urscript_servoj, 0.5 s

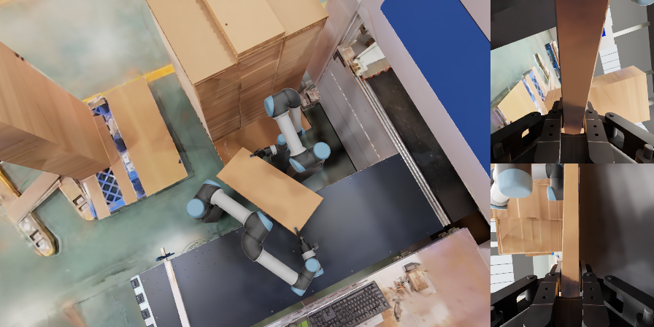R joints -278 -22 33 -33 -59 -79, 400 87 74, -95 3 -32, 33 1 -95, 18. L joints -237 -22 137 -102 12 95, -226 59 -145, -13 -99 -5, -32 0 95, 17. Camera 196 -194 1941, -18 8 -98, 42 91 0
servoj([-4.8478, -0.3843, 0.5836, -0.5845, -1.0370, -1.3801]) # right
rq_move(202) # right
servoj([-4.1369, -0.3789, 2.3906, -1.7739, 0.2024, 1.6619]) # left
rq_move(203) # left

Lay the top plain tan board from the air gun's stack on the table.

rq_move(121) # right
servoj([-4.1385, -0.3787, 2.3916, -1.7758, 0.2016, 1.6599]) # left
rq_move(255) # left
